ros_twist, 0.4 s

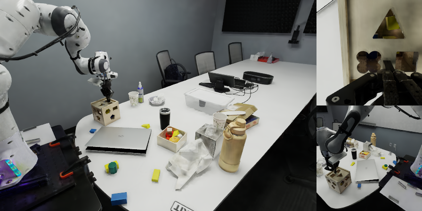R 536 427 144, -2 -2 -100, -20 98 -2, 1. Camera 128 -653 639, 56 70 -44, 77 -63 -1

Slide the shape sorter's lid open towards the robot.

twist: {linear: {x: -0.047, y: -0.010, z: -0.004}, angular: {x: 0.00, y: 0.00, z: 0.00}}
gripper: {position: 0.001}
